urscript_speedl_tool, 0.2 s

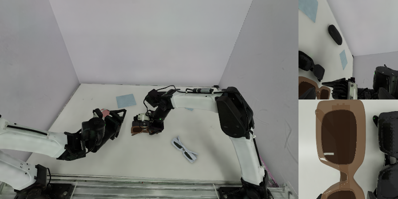R 18 616 468, -32 95 3, 2 -2 100, 46. L -121 496 441, 41 21 89, 34 -94 7, 76. Camera 679, 1 66 76, 100 -1 0

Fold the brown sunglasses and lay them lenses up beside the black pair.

speedl(in_tool([-0.003, -0.003, 0.010, -0.01, 0.01, 0.00]), a=5) # right
rq_move(161) # right
speedl(in_tool([0.000, 0.000, 0.000, 0.00, 0.00, 0.00]), a=5) # left
rq_move(52) # left
